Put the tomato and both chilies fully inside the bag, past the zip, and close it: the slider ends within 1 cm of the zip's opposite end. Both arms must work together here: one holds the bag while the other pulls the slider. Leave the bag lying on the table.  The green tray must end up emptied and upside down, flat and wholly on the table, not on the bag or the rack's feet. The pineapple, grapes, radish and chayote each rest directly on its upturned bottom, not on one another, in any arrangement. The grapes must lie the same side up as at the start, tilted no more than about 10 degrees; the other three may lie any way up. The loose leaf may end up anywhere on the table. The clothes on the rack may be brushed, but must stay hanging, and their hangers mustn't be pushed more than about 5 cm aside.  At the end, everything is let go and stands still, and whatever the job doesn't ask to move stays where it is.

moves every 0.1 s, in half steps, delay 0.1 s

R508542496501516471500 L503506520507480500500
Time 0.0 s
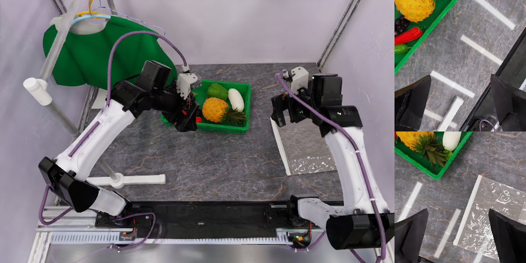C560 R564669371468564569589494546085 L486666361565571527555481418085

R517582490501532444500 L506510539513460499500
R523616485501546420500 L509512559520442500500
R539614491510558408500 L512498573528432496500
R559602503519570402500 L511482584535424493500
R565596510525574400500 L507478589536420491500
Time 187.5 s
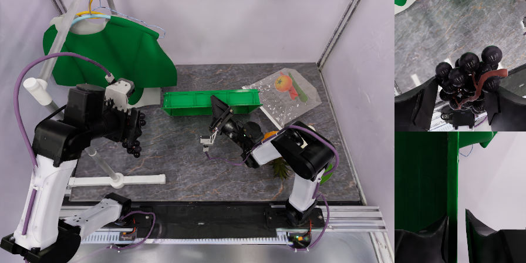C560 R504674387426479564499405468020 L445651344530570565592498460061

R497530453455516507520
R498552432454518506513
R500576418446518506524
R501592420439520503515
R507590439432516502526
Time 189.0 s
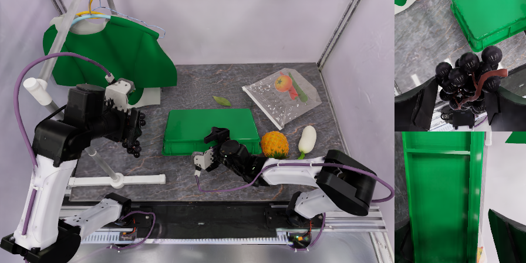C560 R504705362438543566497415552084 L445651344530570565592498460061

R499580450485502504500
R503572462491504506500
R502558474494508508500
R500536473495508511500
R499522467495508511500
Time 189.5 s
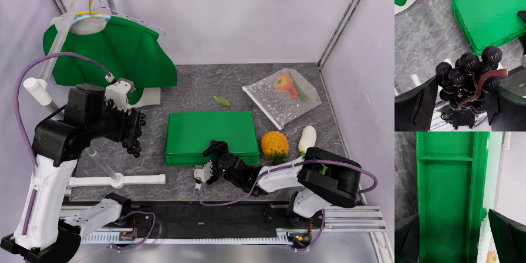C560 R504717355438546564492416553084 L445651344530570565592498460061

R500510453492508511500
R501510444490508510500
R505508432489508509500
R511504424489510509500
R514490429489510509500
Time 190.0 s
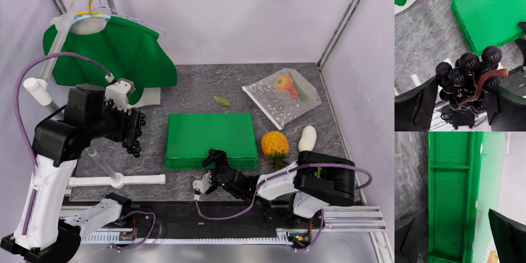C560 R502717344436543563493415551084 L445651344530570565592498460061

R519484440488512506500
R529472459485514497500
R533462472484514491500
R527476483484512488500
R519496487485510489500
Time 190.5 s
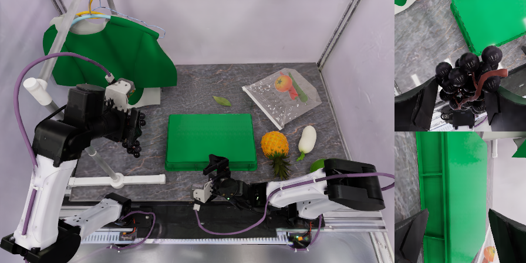C560 R502703337433536565502414550084 L445651344530570565592498460061

R521532488485508484500
R521548488486506482500
R515538489487504488500
R511532488487504491500
R510528490487504493500
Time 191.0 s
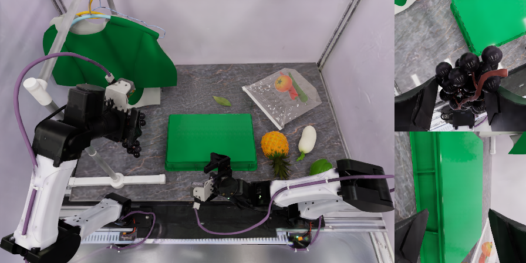C560 R504704337436540565500415552084 L445651344530570565592498460061

R507522493489504495500
R505512496492504497500
R503506500
hold
hold
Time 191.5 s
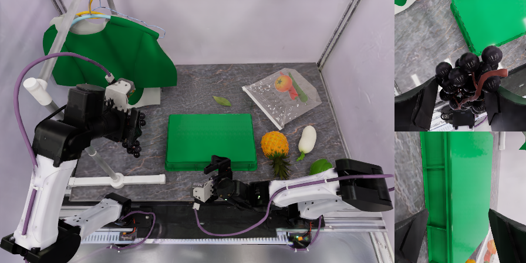C560 R505707336438545565499417556084 L445651344530570565592498460061

hold
hold
hold
R505460504 L528536513493526513490
R514422505 L556574525487552525490
R555418523486528512500 L582606537481574536490
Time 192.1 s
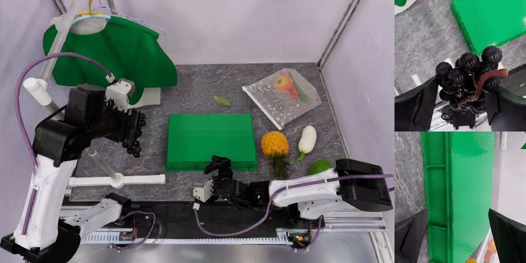C560 R505704336439545565498417556084 L447654344532571562589501453061

R598436539472558524500 L595622546479586539490
R645486553457584526500 L598622552480590538490
R674524559446596523500 L596616548484594535490
R684534556442600525500 L596610542485596534490
R686528550443602531500 L595608539485596531490
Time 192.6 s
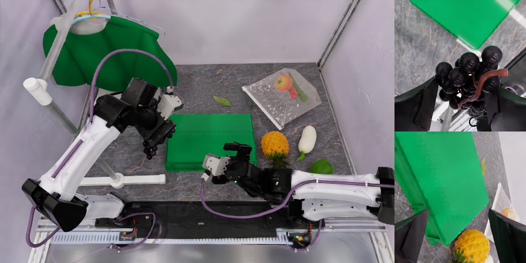C560 R526693346461549578541434562084 L464679354533590529552509415061

R677524542443600535500 L593612538481596533490
R666526534440596538500 L591606538482596532490
R658528531441592541500 L580594536486582522490
R647528525440588543500 L564592527489568515490
R638528524442584547500 L536584511494544505490
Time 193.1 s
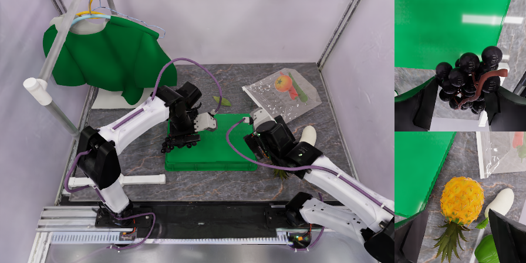C560 R563693359504567574589464527084 L480703361519598502501502400061

R628530524440582548500 L521578505497526500490
R623526525444580551500 L508564499498514496490
R619520527447580553500 L503560492496508499490
R606522525454578550500 L503540492496506499490
R596528520458576548500 L503526490493504500490
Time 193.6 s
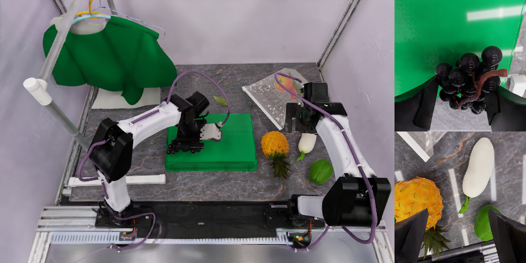C560 R594696370519589540596490475084 L482714363519598502492503400061

R554562507469550537500 L499516487493504500524
R522588496478526526500 L496512485492504501524
R491572486488508516500 L494512481490504503523
R484548488495500511500 L492512480490504503500
R489526492499500509500 L487474481490502503500
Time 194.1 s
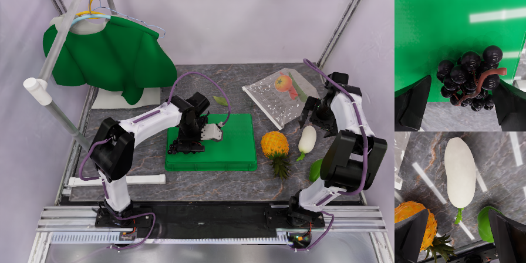C560 R603706372515596524589498454084 L483714364520598503491505401084

R491518491498500506500 L484434481490502503500
R489518487497500508500 L485394487492502501500
R490520483494500508500 L492360494
R491516486495498506500 L475352490505474484500
R493510490496498505500 L452360478508448476500
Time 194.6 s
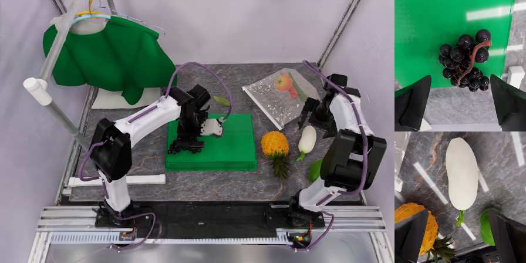C560 R602707372513596524589499454084 L484701364521598501490503401084

R496504495 L427366467513418462500
L421366465516396450500
L423378467519384442500
L432384478520378438500
L438388487522376435500
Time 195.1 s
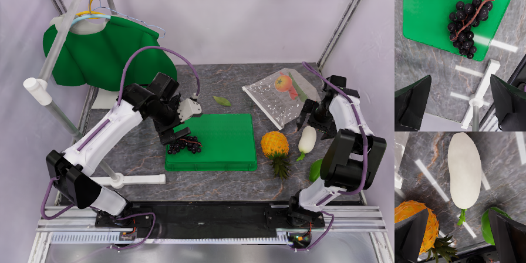C560 R601708372512596524589500455084 L468677356537588528544510411084

L436388496524372436500
L455422504517404453500
L475450514511436468500
L490480520505464484500
L495494524503476492500
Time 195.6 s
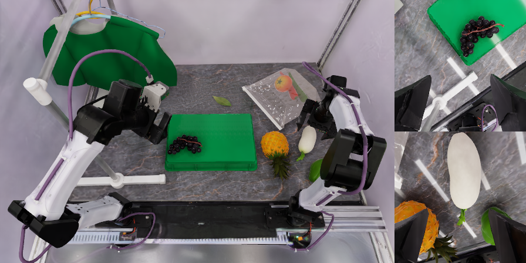C560 R601708372512596524589500455084 L460664353539575554582499442084

L495494521504484495500
L494488518506486495500
L495486516508490496500
L497488510507494497500
L498492506
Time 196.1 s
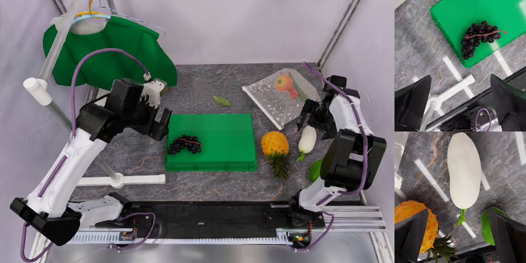C560 R601708372512596524589500455084 L460664355536574556585498448084

L499494502
L498496499
L500496497
hold
hold
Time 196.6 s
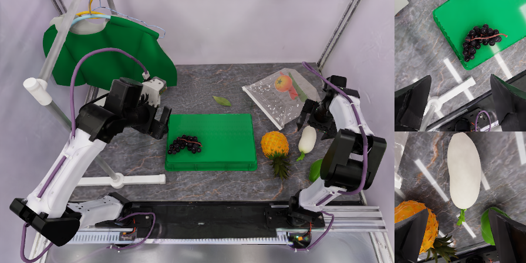C560 R601708372512596524589500455084 L460664356536573558586498449084

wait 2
R515536503500494500500
R530572507500488500500
R531598512500490500500
R524608525503492500500
R513588537510494497500
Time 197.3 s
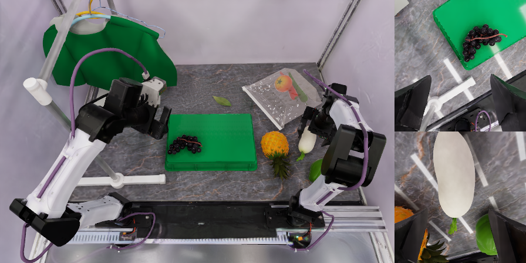C560 R605721368510598518590499457084 L460664356536573558586498449084

R511568543514494495500
R510536541515496496500
R507516537514496495500
R504504528511498498500
R503502520508498499500
